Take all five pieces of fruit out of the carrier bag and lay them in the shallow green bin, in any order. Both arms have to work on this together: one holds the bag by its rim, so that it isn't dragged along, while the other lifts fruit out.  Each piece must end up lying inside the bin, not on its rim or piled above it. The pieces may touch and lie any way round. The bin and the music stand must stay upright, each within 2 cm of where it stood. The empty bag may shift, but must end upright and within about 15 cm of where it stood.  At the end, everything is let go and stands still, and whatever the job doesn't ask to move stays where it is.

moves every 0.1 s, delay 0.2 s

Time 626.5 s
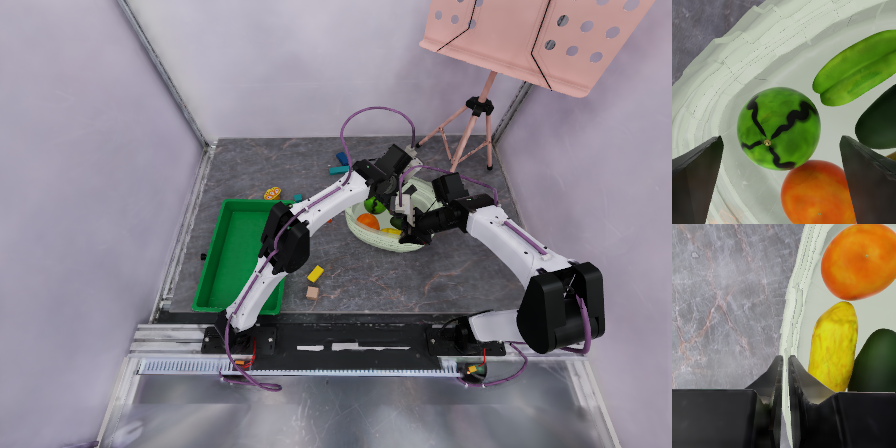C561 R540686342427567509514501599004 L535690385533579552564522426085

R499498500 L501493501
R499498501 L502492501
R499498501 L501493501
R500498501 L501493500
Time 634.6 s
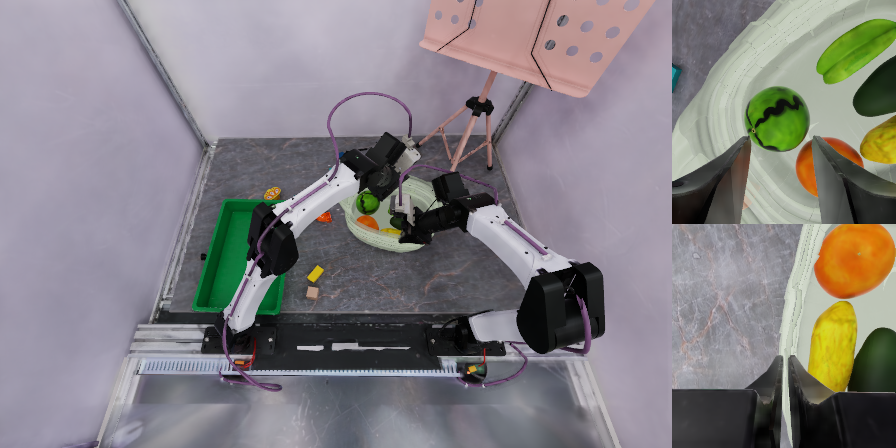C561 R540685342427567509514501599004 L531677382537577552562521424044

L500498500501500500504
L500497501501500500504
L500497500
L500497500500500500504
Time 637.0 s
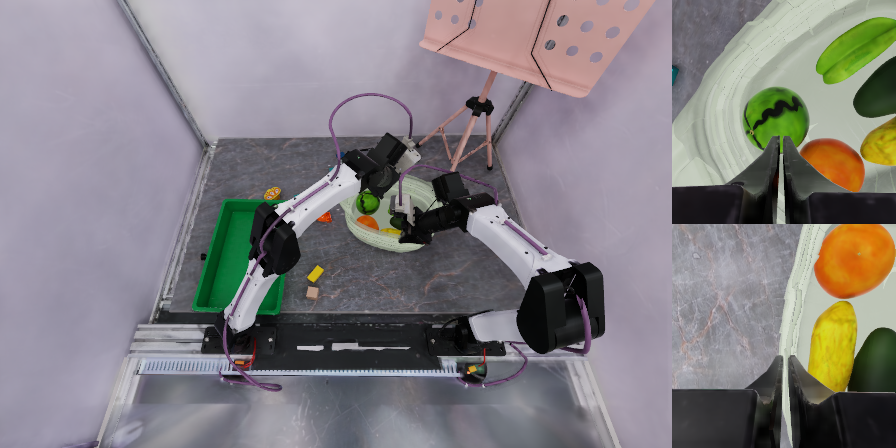C561 R540685342427567509514501599004 L532678382536578551562521424000

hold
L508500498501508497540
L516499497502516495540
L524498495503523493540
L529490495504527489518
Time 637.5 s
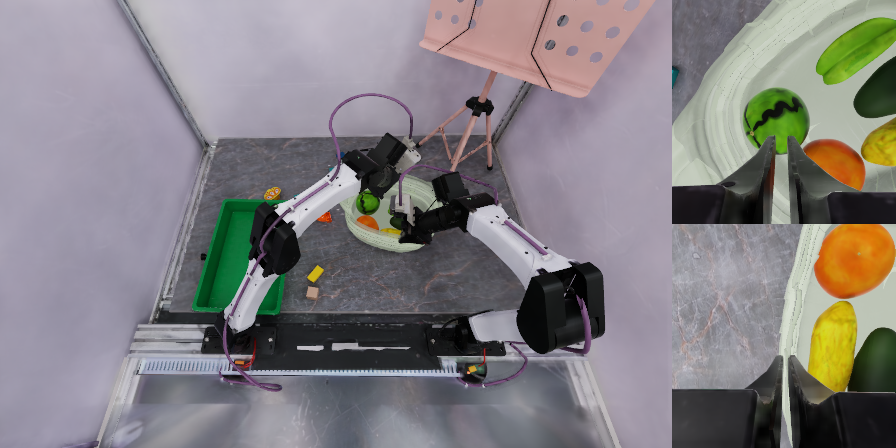C561 R540685342427567509514501599004 L533680382538578549559521422038

L534484495505530486514
L535483494505531486506
L536482494504532485500
L536486495503532485500
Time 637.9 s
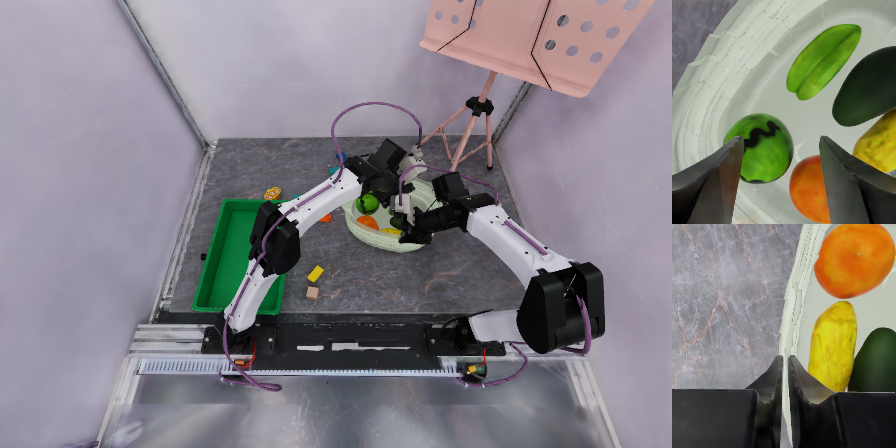C561 R540685342427567509514501599004 L541682379554575538539518410055

L533493497503532485500
L532501499503532485500
L526510499502530487500
L522512500501528487500
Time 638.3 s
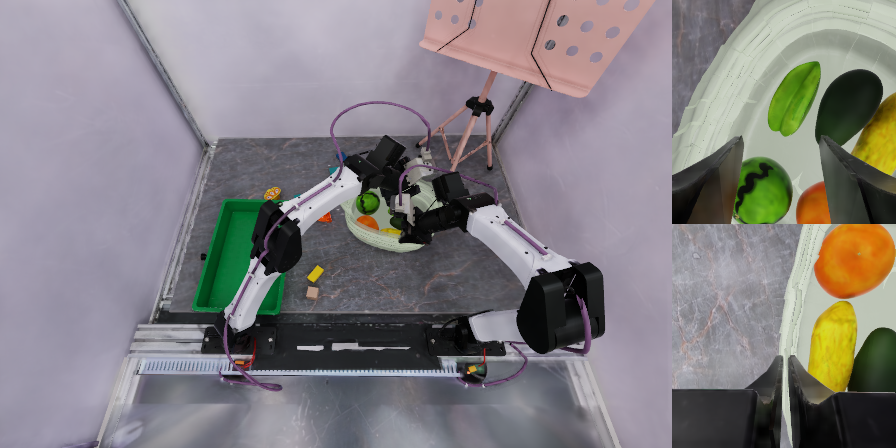C561 R540685342427567509514501599004 L549681378571567522514517403055

L516512500500522490500
L511511500499516492500
L508503500500511494500
L507496499500507494500
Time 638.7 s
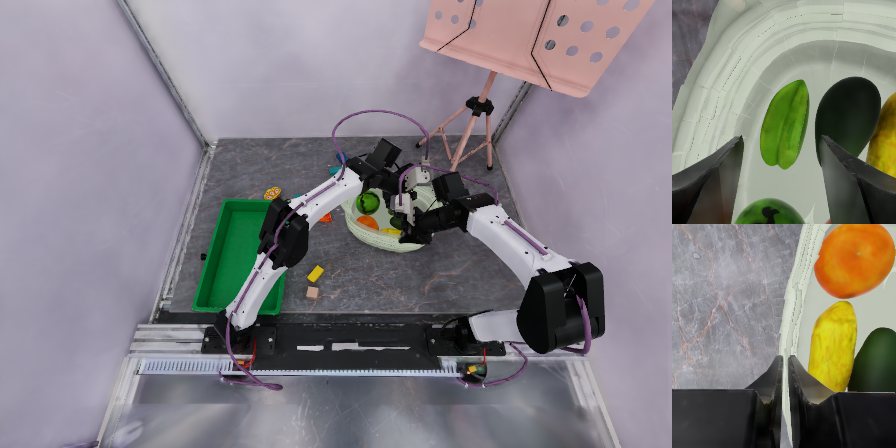C561 R540685342427567509514501599004 L552689378577563506496515401055

L506491500501505494500
L505490501501504495500
L503491501500503496500
L502493500500503496500
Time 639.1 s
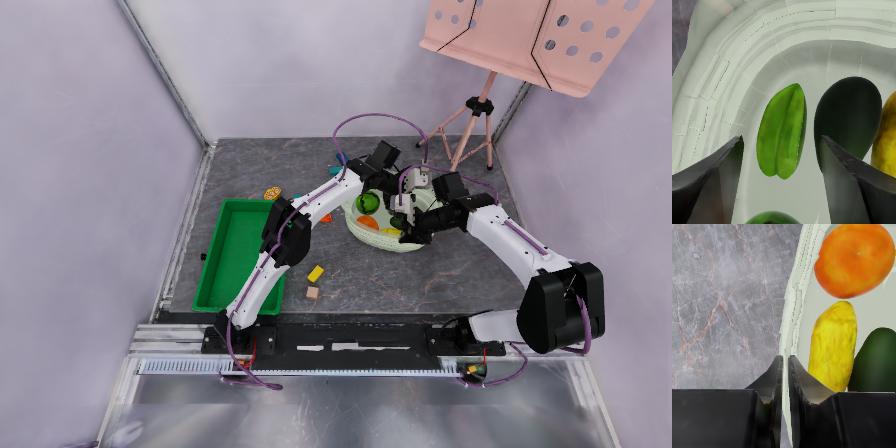C561 R540685342427567509514501599004 L554690378579561504492516402055

L502493501500502497500
L501495501
L501497501
L501498500
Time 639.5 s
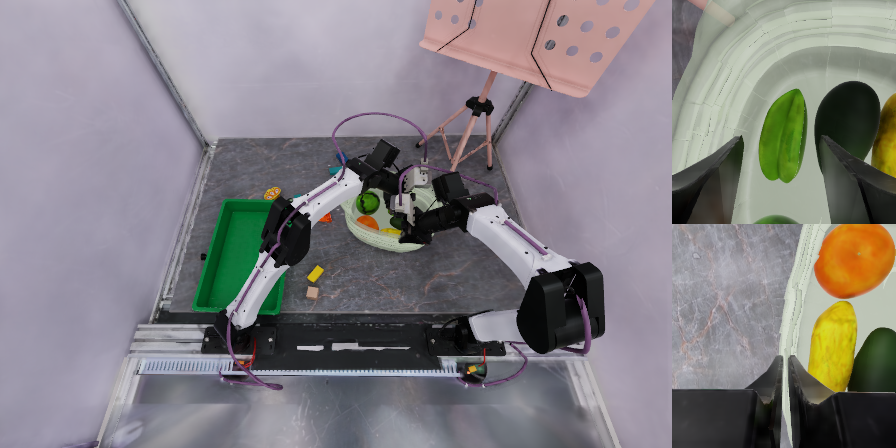C561 R540685342427567509514501599004 L554689378580559502491516402055

hold
hold
hold
L496514503500501502500
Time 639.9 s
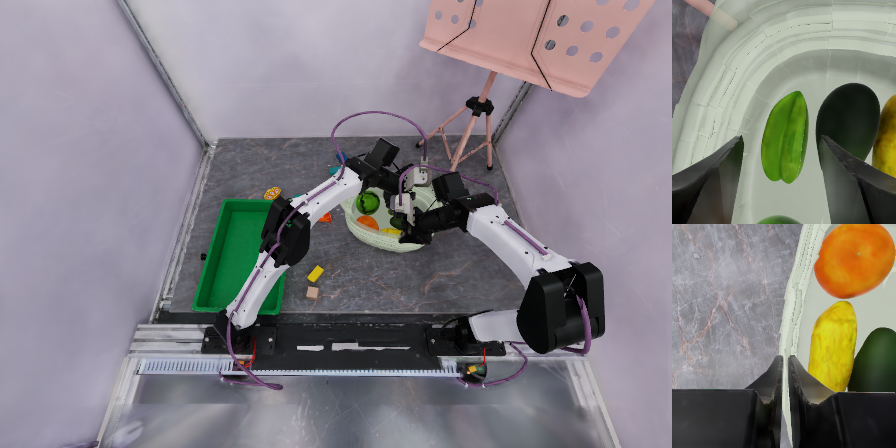C561 R540685342427567509514501599004 L554688378581559502490516402055

L492527507501501505500
L491537508500501505500
L491542508498500506500
L492538506497500505500
L494533503497500504500
L496526502498500503500
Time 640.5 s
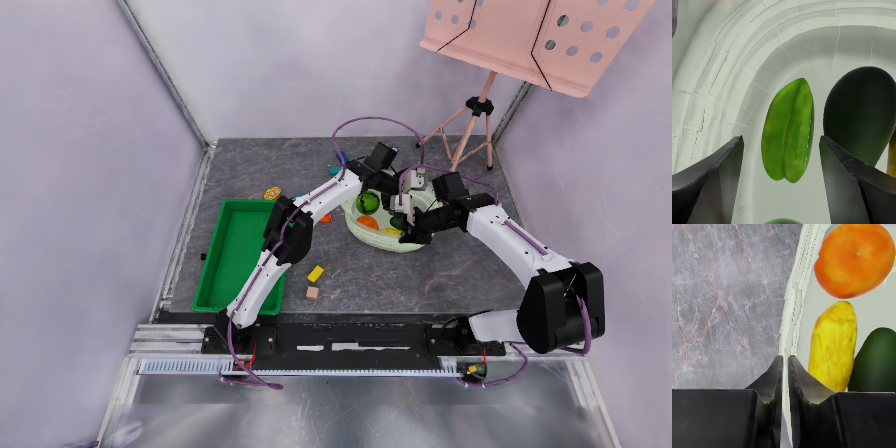C561 R540685342427567509514501599004 L552697380578562500489515402055

L497519502
L497516502499500502500
L497513501
L496515501
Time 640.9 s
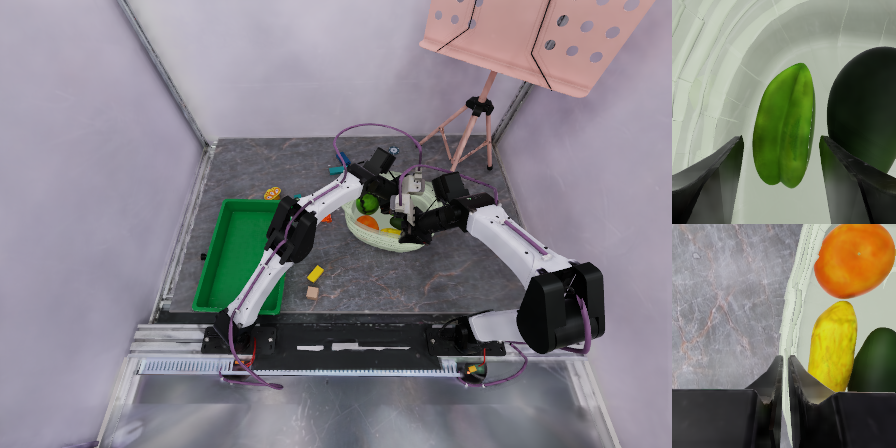C561 R540685342427567509514501599004 L552702381577563500488514402055

L497514501
L497514502498500502500
L497515502
L497514501
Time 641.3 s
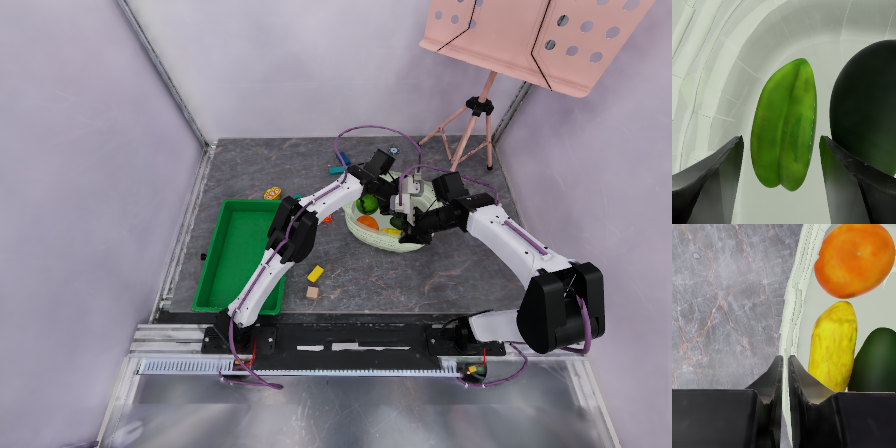C561 R540685342427567509514501599004 L551705381577564499488513402055

L495512498497500502500
L496507497
L496505497
L496506497
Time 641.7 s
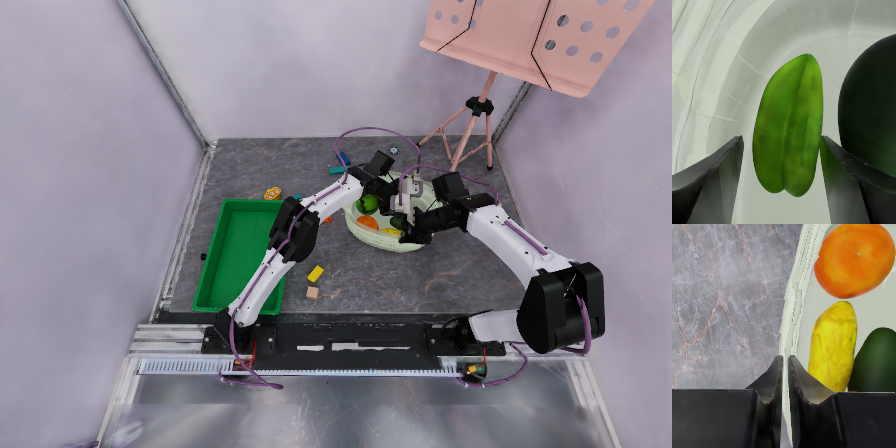C561 R540685342427567509514501599004 L551707382577564499488513402055

L496506497
L497506497
L497506497
L497505497
L497505497
L498505497
L498504498
L499504498
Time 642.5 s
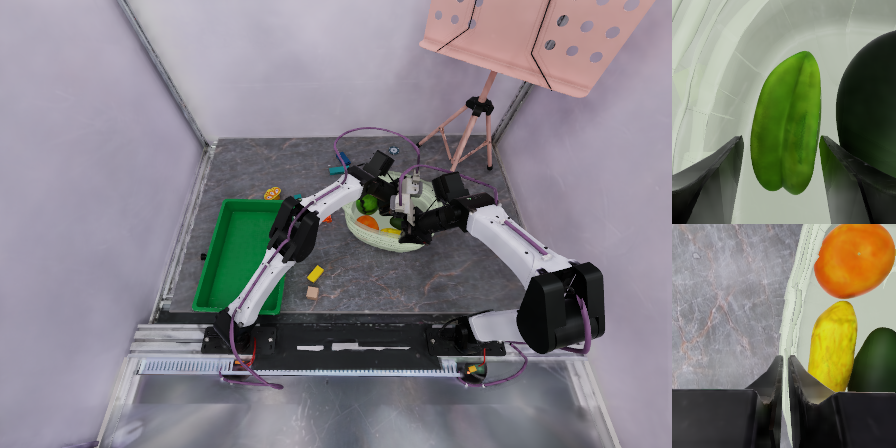C561 R540685342427567509514501599004 L551707382576564498488512401055

L499503499
L499502499
hold
L500501500500500500494
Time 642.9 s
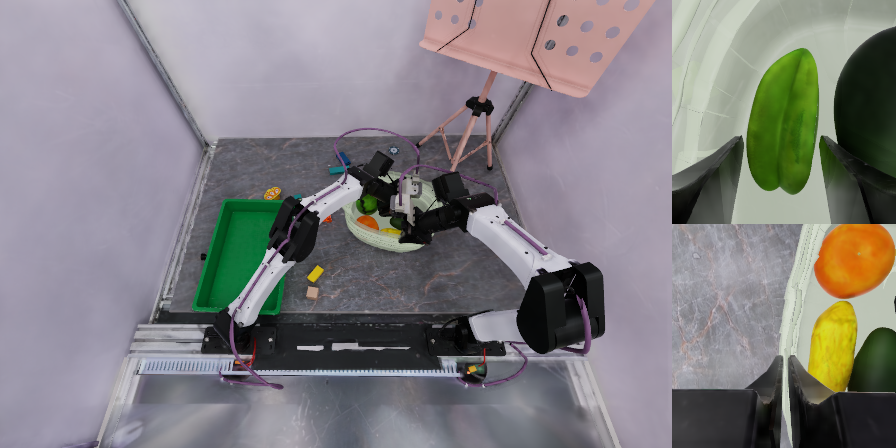C561 R540685342427567509514501599004 L550708381576565498488511401055

L501499501501500500494
L501498502501500499488
L501498502501500499488
L501498501501500499488
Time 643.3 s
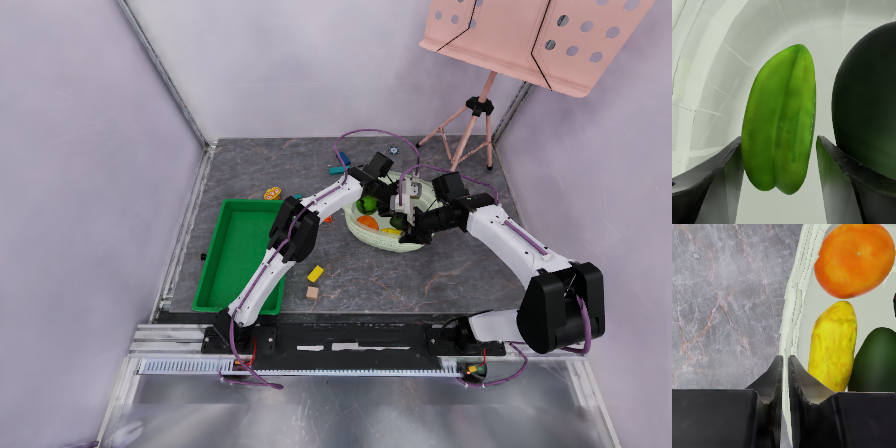C561 R540685342427567509514501599004 L550709381576565497488510401048

L501498501501499500488
L501499502501499500488
L500499502501499501488
L500500502501499501488
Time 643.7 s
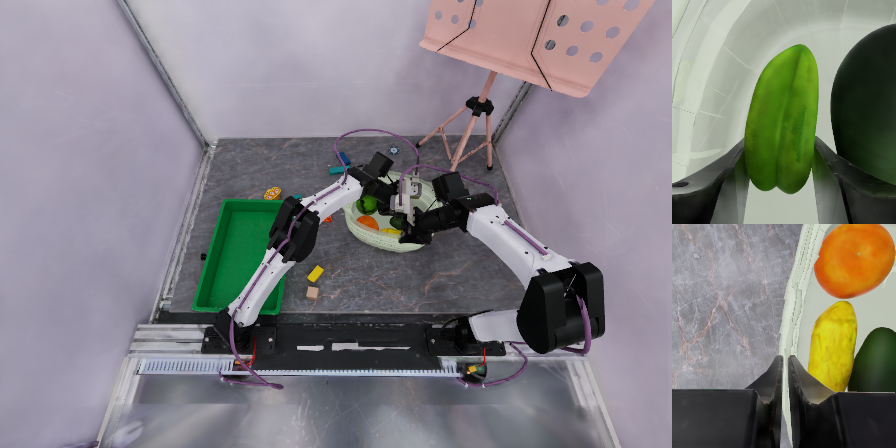C561 R540685342427567509514501599004 L550709381576565497487510401040

L500500502501499501494
L500499502501499501494
L500499502501499501494
L500499502501499501504
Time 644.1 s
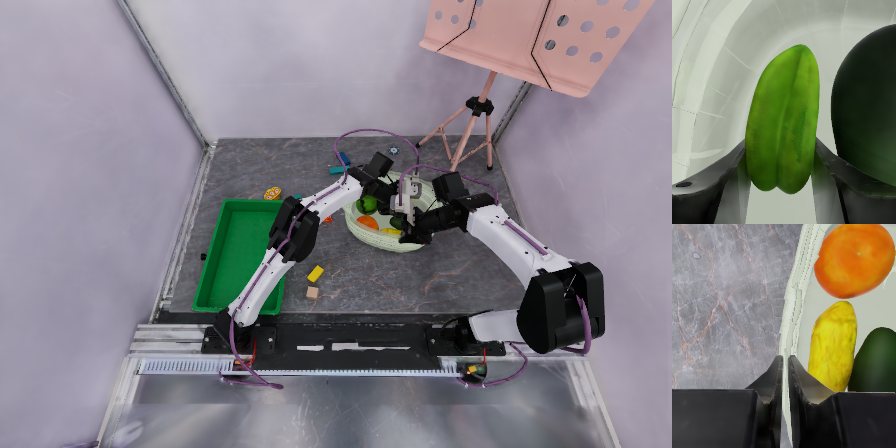C561 R540685342427567509514501599004 L550709381576565497487510401039

hold
hold
hold
hold
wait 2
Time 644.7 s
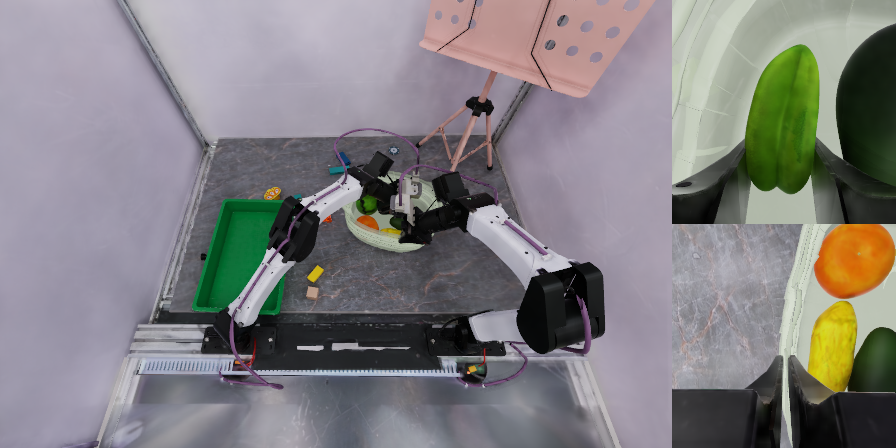C561 R540685342427567509514501599004 L550708382575566499488512401039

L501500498
L501500498
L501488497500501498500
L501477495501500497500
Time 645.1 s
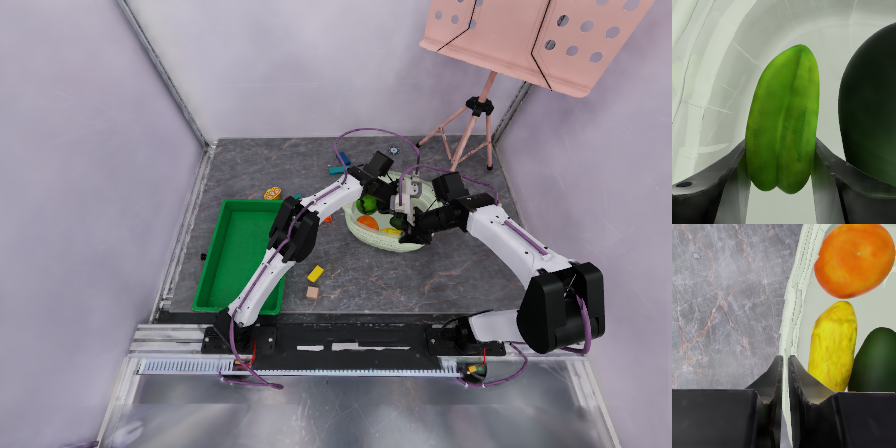C561 R540685342427567509514501599004 L550708382575566499489512401039

L496461493502500496500
L491445491503499495500
L484430490504498495500
L482418490506498494500
L476417491506497494500
L470425491504496495500
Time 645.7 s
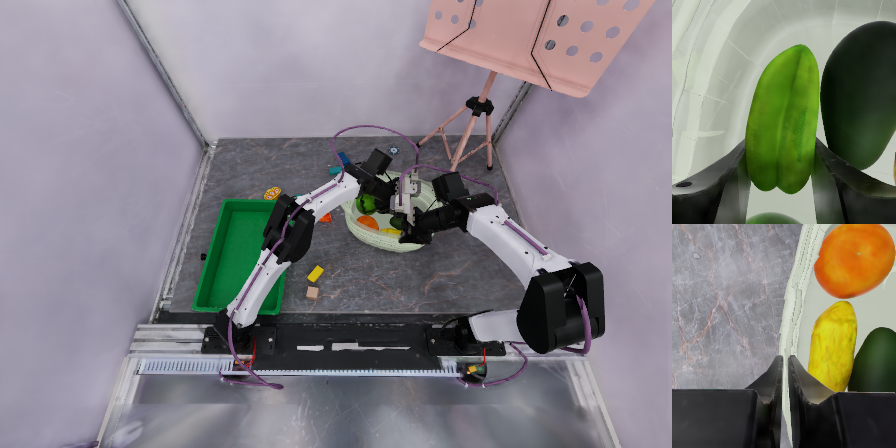C561 R540685342427567509514501599004 L547698379576565500489513402039

L460435491502495497500
L454441490501495498500
L446443488500495499500
L441441485501495498500
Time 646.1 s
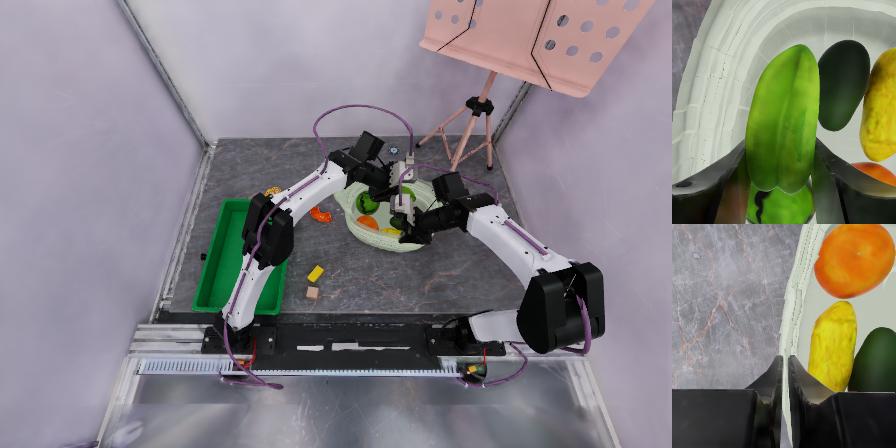C561 R540685342427567509514501599004 L539679378578562506493518402039

L435444484501496498500
L431449482501497498500
L429460482500498498500
L427472480499500498500
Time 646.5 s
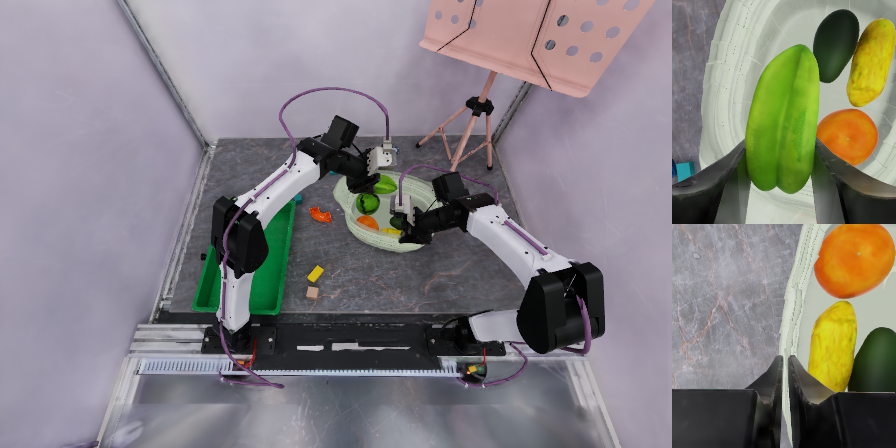C561 R540685342427567509514501599004 L520663376577562513501519402039

L426487479498501498500
L426496479498502497500
L429505479499503496500
L432509480500504496500
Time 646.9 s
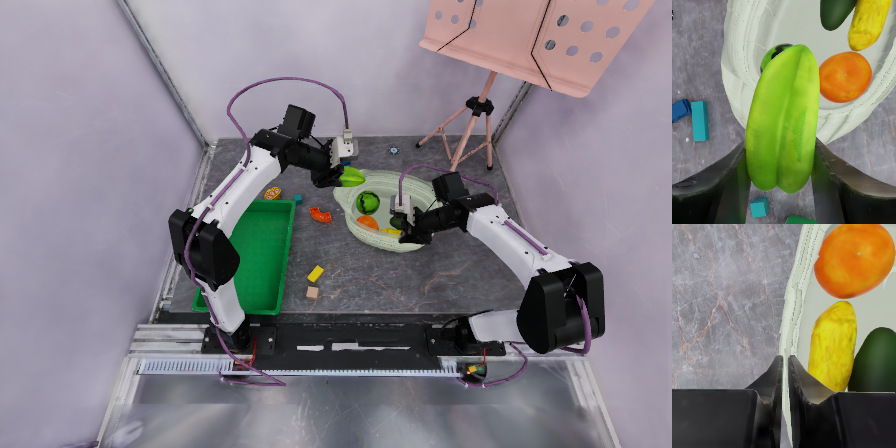C561 R540685342427567509514501599004 L496658375576563517507518402039

L436515480501505496500
L439519481502506495500
L441525481502506495500
L444528482503506495500
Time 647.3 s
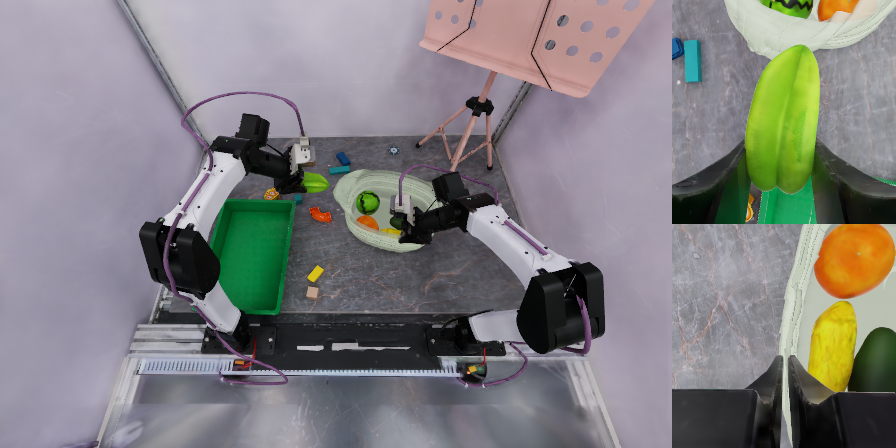C561 R540685342427567509514501599004 L475663374575564519511517402039

L447532483505506496500
L451536483506506496500
L458545484507504498500
L464553485507502499500
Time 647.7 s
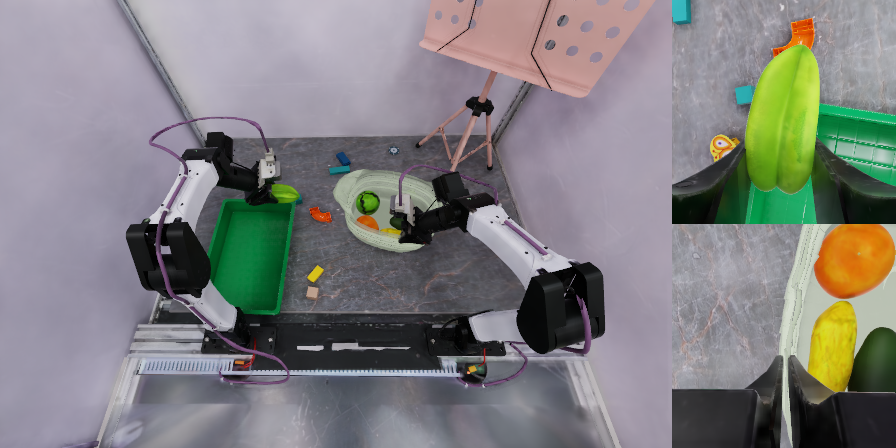C561 R540685342427567509514501599004 L451674372574564521511519402039

L480557488503501499500
L491556493501501498500
L499546499499501498500
L502541498497500497500
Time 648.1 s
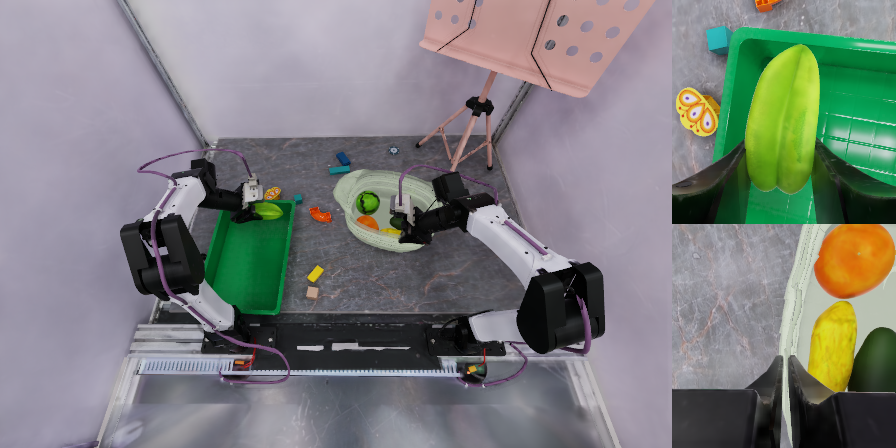C561 R540685342427567509514501599004 L441689368573565522512520403039

L503530497496500497500
L503524495496500497500
L503519493495500497500
L504516492495500497500
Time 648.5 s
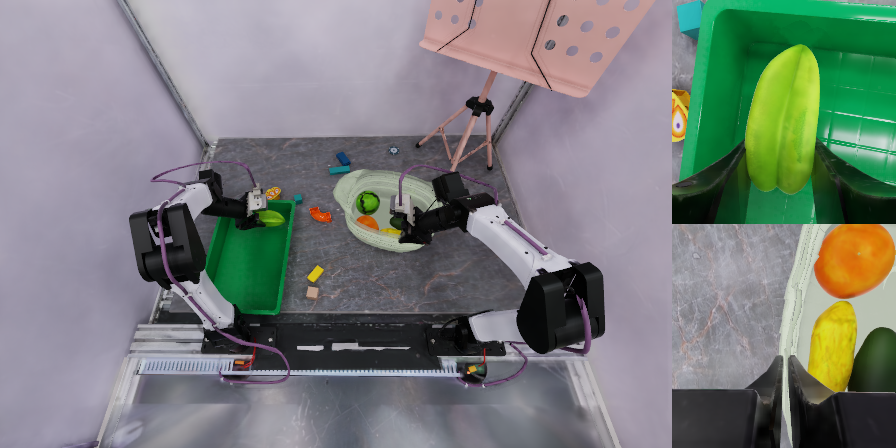C561 R540685342427567509514501599004 L440701369573565520512517402039

L504513491495500497500
L504511491495500497500
L504509491496500497500
L504507491496500497500
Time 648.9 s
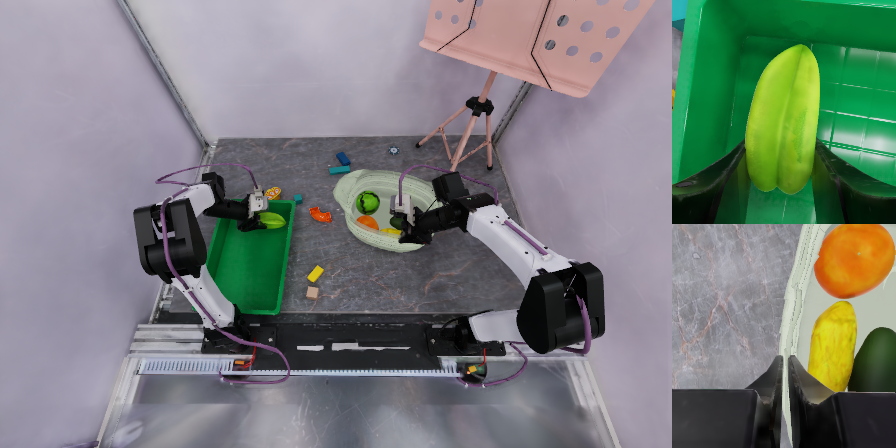C561 R540685342427567509514501599004 L440705369574565518512514402039

L504505492497500497524
L504504492497500497524
L503503492498500498520
L503503492498500498500
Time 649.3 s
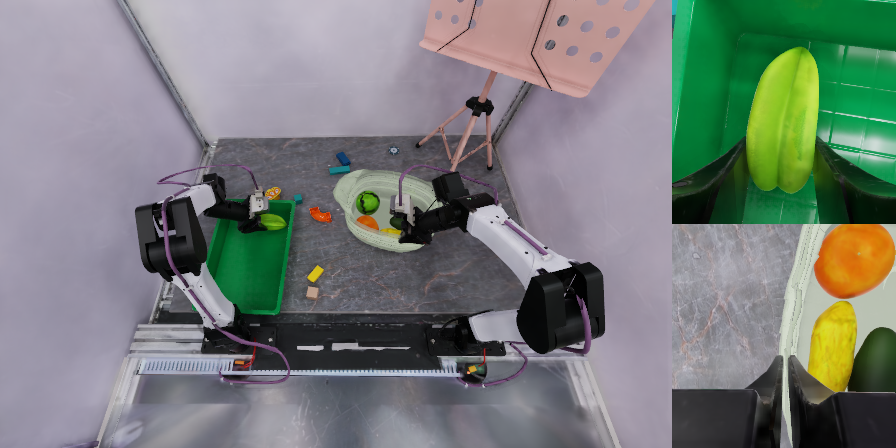C561 R540685342427567509514501599004 L440706369574565518512513402060

L503502492498500498500
L504502492498500498500
L503502493498500498500
L503500495
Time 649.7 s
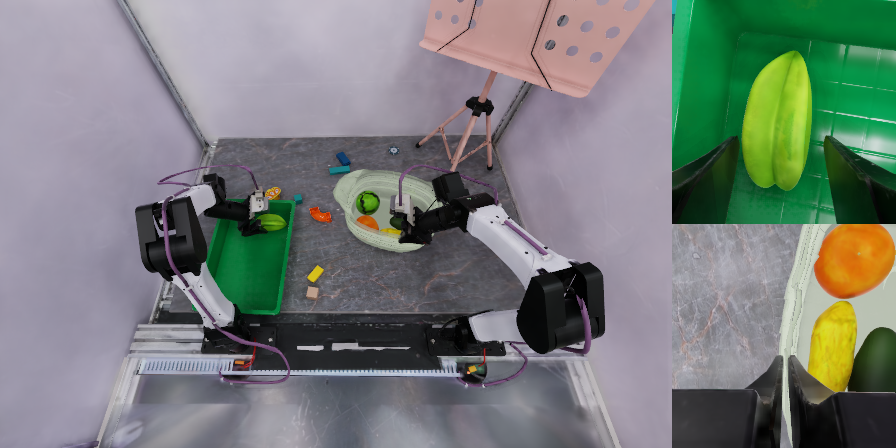C561 R540685342427567509514501599004 L440707369574565517512513402062

L502498498
L502498498
L502498499
L502498499
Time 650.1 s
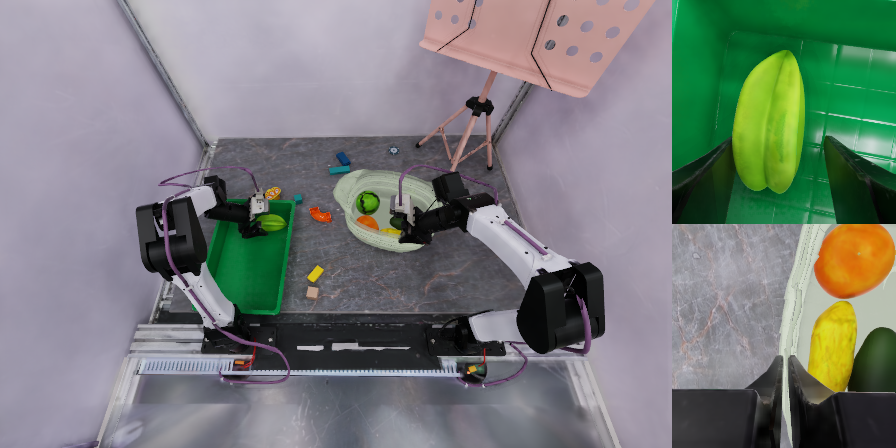C561 R540685342427567509514501599004 L440707368574565517512512401062

L501497500
L501497500
L500498500
hold
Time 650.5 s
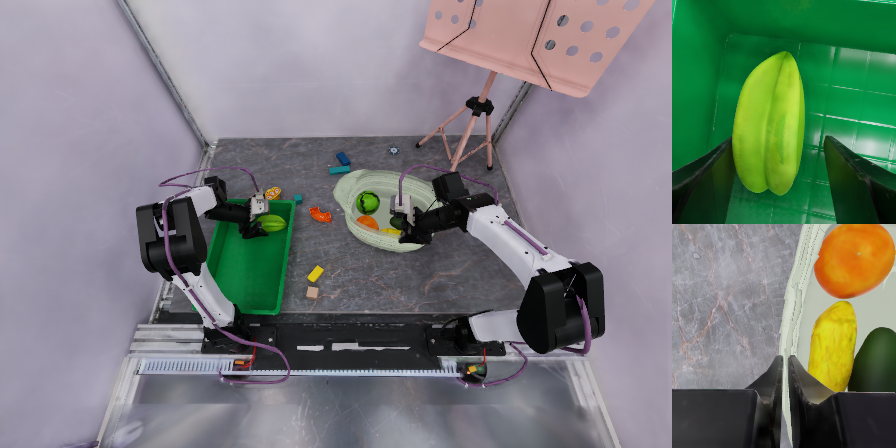C561 R540685342427567509514501599004 L441707367575565516512511401062

hold
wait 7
L505482499504500501500
L511465498507500501500
L524448496508501501500
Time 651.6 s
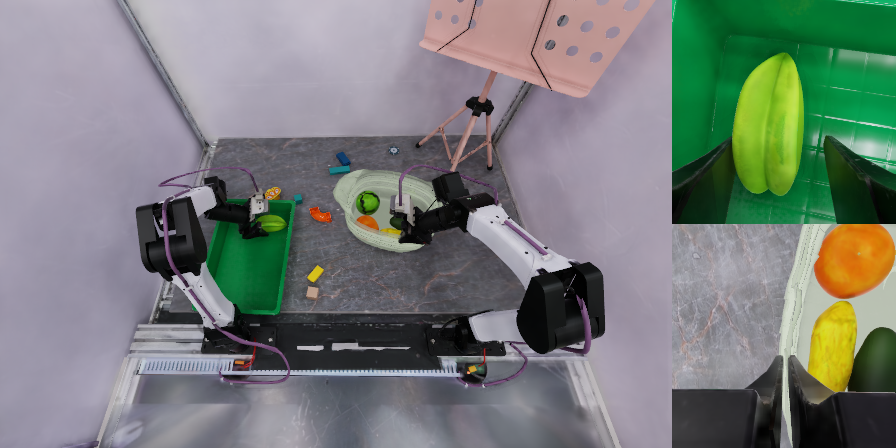C561 R540685342427567509514501599004 L441707367575564516512511401062

L535440495506502501500
L548444493499503500494
L553449494494503499494
L554452499491502499495
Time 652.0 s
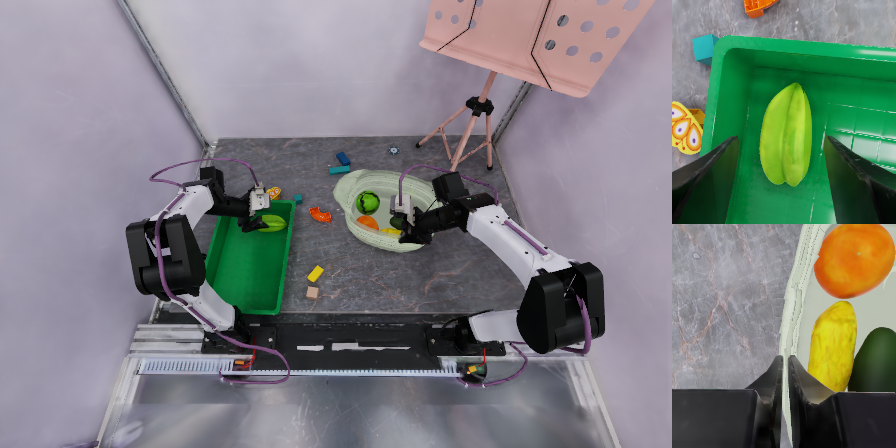C561 R540685342427567509514501599004 L447691366574563522509523403061

L554453500490501500500
L556457499489501500500
L557460499488501501500
L559468501486501502500
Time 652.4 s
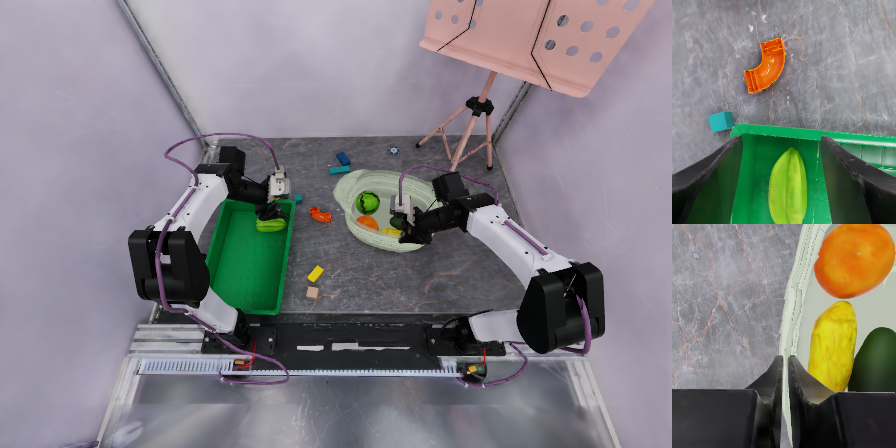C561 R540685342427567509514501599004 L468673365578561512501518402057

L560476503485501503500
L563487505484501504500
L565493505485502504500
L568502506486503504500
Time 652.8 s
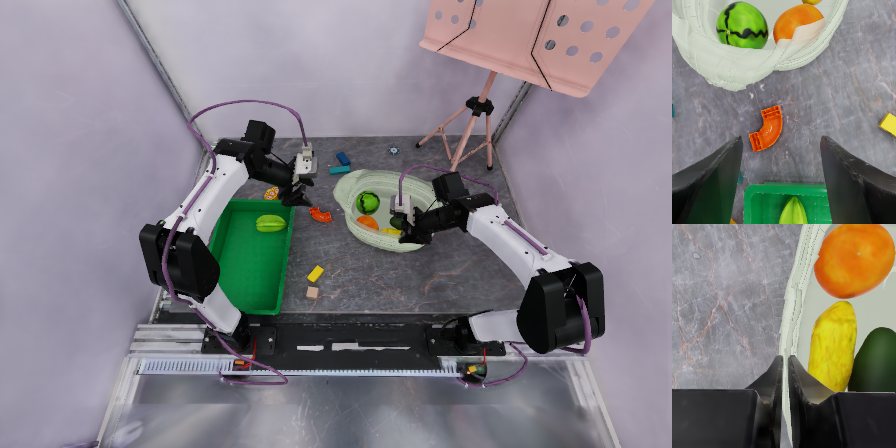C561 R540685342427567509514501599004 L488659364580559501494510401057

L569510506488504503500
L569524505489504503500
L568532504490504502500
L567540503491504500500
